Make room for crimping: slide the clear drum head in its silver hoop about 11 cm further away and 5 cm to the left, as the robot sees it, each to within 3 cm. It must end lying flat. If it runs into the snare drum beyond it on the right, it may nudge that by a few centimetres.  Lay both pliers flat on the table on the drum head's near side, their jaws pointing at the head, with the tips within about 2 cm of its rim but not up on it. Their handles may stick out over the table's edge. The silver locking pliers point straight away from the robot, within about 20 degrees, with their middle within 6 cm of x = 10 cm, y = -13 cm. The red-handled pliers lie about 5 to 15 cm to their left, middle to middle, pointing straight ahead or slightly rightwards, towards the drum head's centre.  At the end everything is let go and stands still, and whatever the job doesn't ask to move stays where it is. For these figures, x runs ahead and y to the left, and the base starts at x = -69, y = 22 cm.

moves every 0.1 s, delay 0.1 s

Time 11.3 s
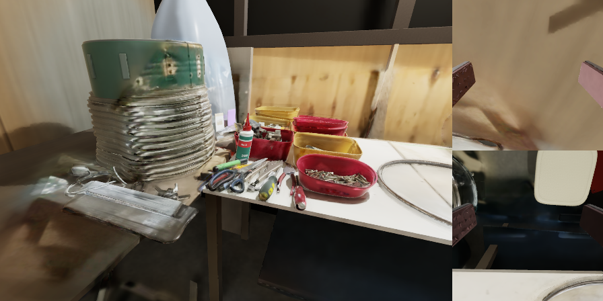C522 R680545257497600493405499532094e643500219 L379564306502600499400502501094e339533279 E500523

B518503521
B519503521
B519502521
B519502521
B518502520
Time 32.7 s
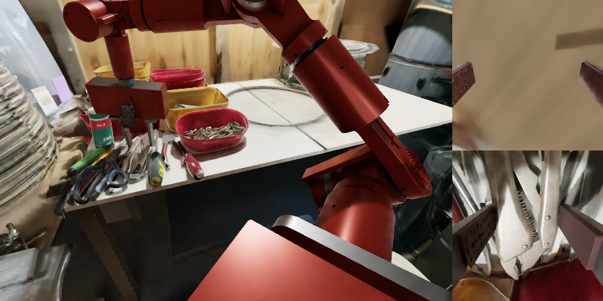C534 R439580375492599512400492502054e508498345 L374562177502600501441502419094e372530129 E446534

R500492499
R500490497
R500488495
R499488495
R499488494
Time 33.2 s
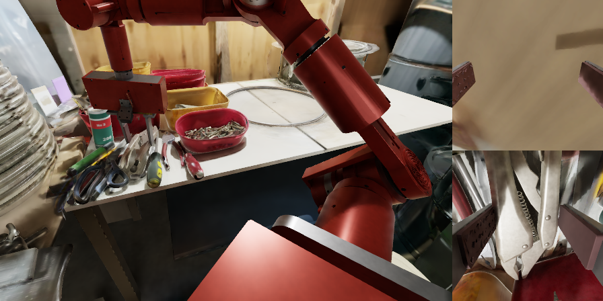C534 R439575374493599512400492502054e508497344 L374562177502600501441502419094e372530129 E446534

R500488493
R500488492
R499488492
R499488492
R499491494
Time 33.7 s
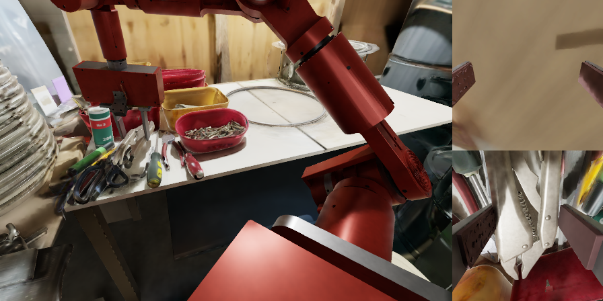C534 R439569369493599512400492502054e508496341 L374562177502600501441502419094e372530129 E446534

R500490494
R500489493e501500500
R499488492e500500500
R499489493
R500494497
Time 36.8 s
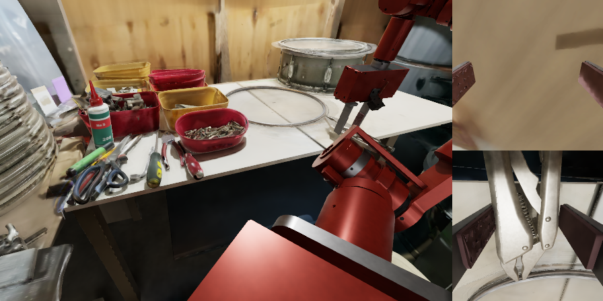C534 R582575386491599509407495464054e616508319 L374562177502600501441502419094e372530129 E446534

hold
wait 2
R500503501
R499506501
R499506501
R500505501
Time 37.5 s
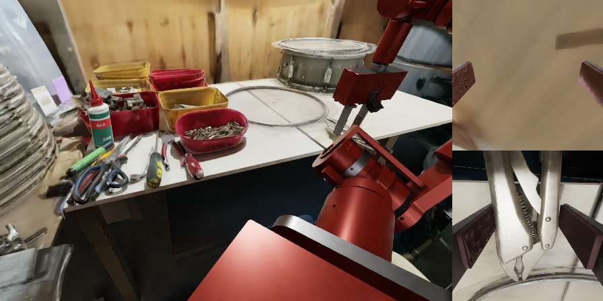C534 R582577387491599509407495464054e617509320 L374562177502600501441502419094e372530129 E446534

R500505501
R500505501
R499504501
R499503500
R500502501
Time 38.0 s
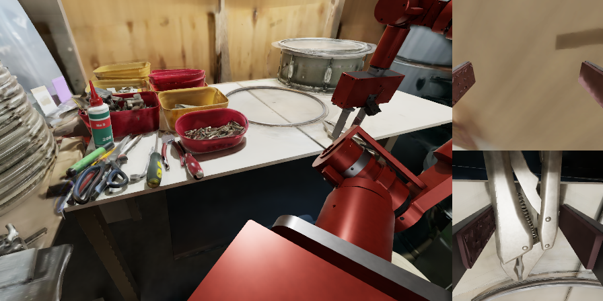C534 R582579387491599509407495464054e617509320 L374562177502600501441502419094e372530129 E446534

R500502502
R499502502
R499502502
R499502501
R499502501
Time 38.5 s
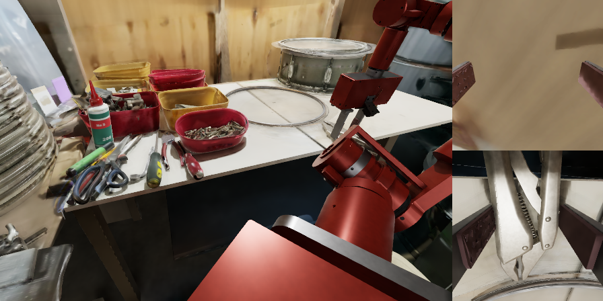C534 R581580388491599509407495464054e618510321 L374562177502600501441502419094e372530129 E446534

R500502501
R500501502
R499501502
R499501502
R499501502
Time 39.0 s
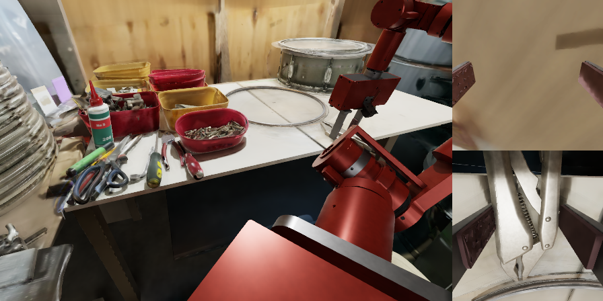C534 R581580388491599509407495464054e618510322 L374562177502600501441502419094e372530129 E446534

R499501502
R500501502
R500501501
hold
hold
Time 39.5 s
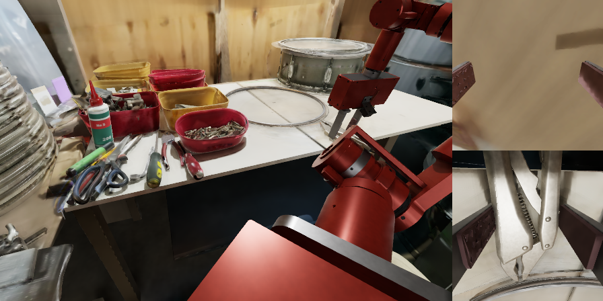C534 R581580389491599510407495464054e617510322 L374562177502600501441502419094e372530129 E446534

hold
hold
R500500500500500500514
R500500500500500500514
R500500500500500500511
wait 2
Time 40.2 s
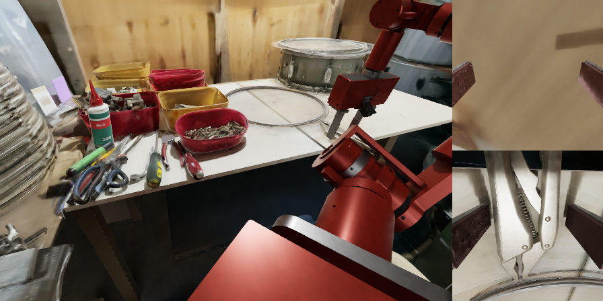C534 R581580389491599510407495464068e617509322 L374562177502600501441502419094e372530129 E446534

hold
R500494500
R499489500
R499488500
R499488500500500500487
R498487499500500500487
R498486499500499500495
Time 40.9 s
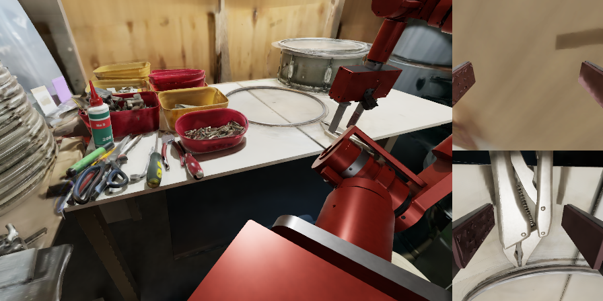C534 R580574390491599510407495465056e615507322 L374562177502600501441502419094e372530129 E446534

R499490499
R498490499500500500483
R497487499500500500483
R497486499500500500493
R498491499
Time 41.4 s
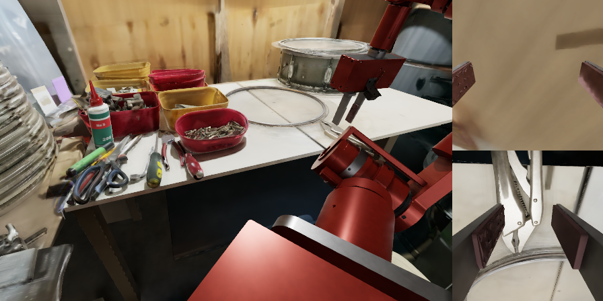C534 R579568389491599510407495464041e613505322 L374562177502600501441502419094e372530129 E446534

R499497500
hold
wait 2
R498496501501501500500e498498499
R490485505503504499500e489489500
R478470510504507498500e476477501
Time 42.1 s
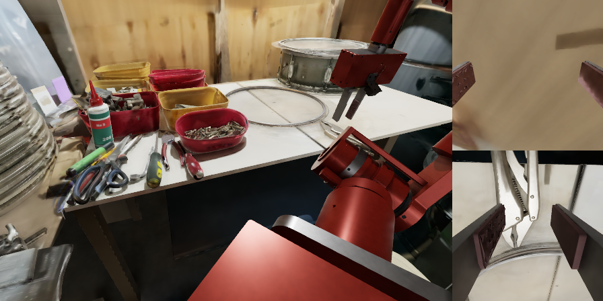C534 R577564390492599512406496467040e608500322 L374562178502600501441502419094e372530129 E446534

R463459514506509497500e462468504
R445453515507509497500e450463505
R425453513508508497500e438462508
R406461507507507498500e427465511
R389475499504504499500e418472513
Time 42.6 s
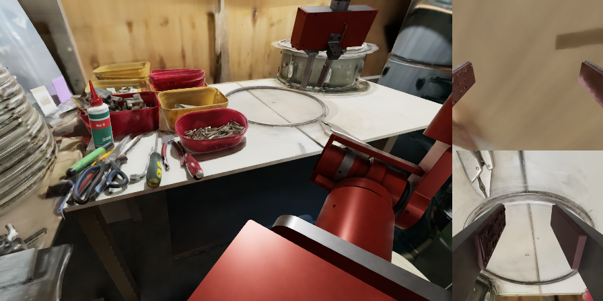C534 R544541397498597525402503483040e582486325 L374562177502600501441502419094e372530129 E446534

R378492488501502499500e412481516
R374510475497501500500e410491516
R378527462493499500500e413502515
R390539453491499500500e420510513
R408543448489499500500e431516510
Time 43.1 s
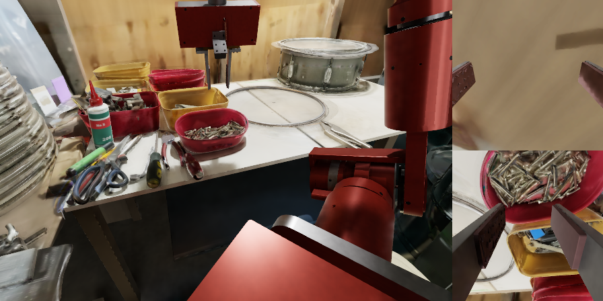C534 R480547382498598518401501485040e541481332 L374562177502600501441502419094e372530129 E446534

R428541450489499499500e444518507
R450533459491500499500e459516505
R473521475494500499500e477510502
R490508490e491504500
R498502498
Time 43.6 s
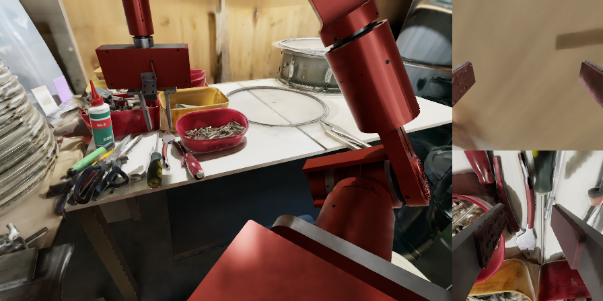C534 R457561365499600505401499484040e520487335 L374562177502600501441502419094e372530129 E446534

hold
hold
hold
R499505504500501500491
R499509507500501500491
R498511508500502500500
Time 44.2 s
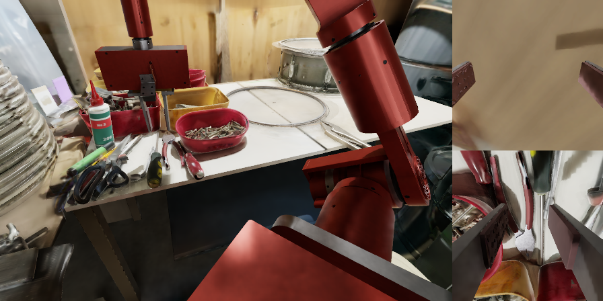C534 R457563366499600505401499485033e520487335 L374562177502600501441502419094e372530129 E446534

R499507505
R499507505500501500487
R499509507500501500487
R499510507500501500494
R499509507500502500500
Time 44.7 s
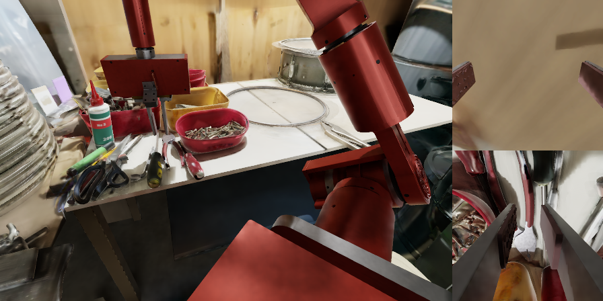C534 R456567369499600505401499487020e518489338 L374562177502600501441502419094e372530129 E446534

R499508506
R499507505
R499507504
R499507503
R500506503501501500500
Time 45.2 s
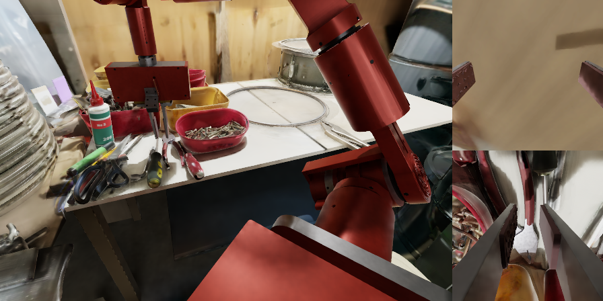C534 R455571371499600505401499489019e518490340 L374562177502600501441502419094e372530129 E446534

R500505503e503502507
R500505502e502502508
R500505502
R500504502
R500503501
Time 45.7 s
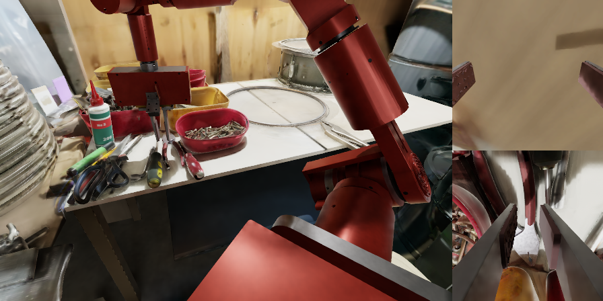C534 R455573372499600506401499490019e518490341 L374562177502600501441502419094e372530129 E446534

R500503501
R500503501
R500503501
R500502501
R500502501
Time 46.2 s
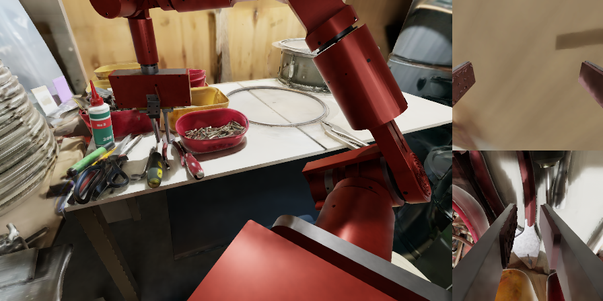C534 R455575373499600506401499490019e518490342 L374562177502600501441502419094e372530129 E446534

R500503501
R500503501
R500502501
R500502501
R500503501
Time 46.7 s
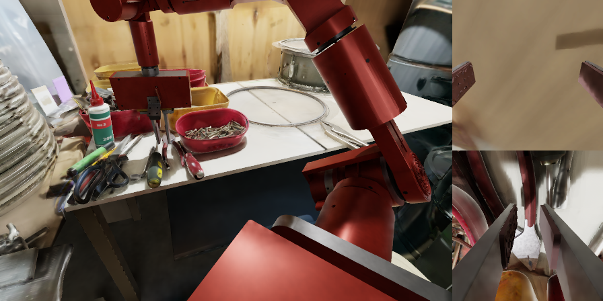C534 R455576373499600506401499490019e518491342 L374562177502600501441502419094e372530129 E446534

R500503501
R501502501
R501502501
R500502500
hold
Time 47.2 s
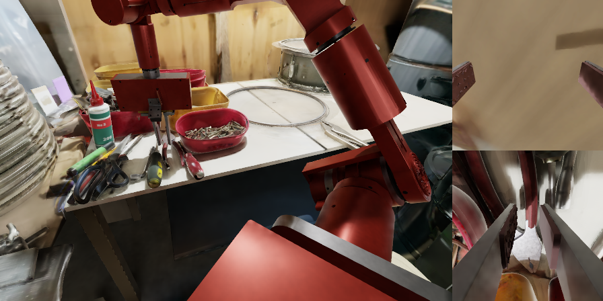C534 R456577374499600506401499489019e518491343 L374562177502600501441502419094e372530129 E446534

hold
hold
hold
R500500500500500500495
R500500500500500500495
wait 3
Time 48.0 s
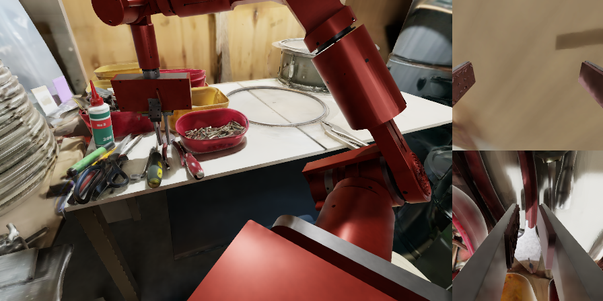C534 R455577374499600506401499489015e518491343 L374562177502600501441502419094e372530129 E446534

hold
R499502500
R498503500499501500500
R499503500
R499503500
R499503500
R500503500
R500502500
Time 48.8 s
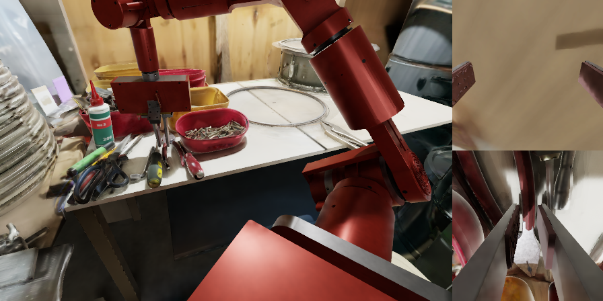C534 R455579374499600505400499490015e517492343 L374562177502600501441502419094e372530129 E446534

R500502500
R500503500
R500503500
R500502500
R500502500
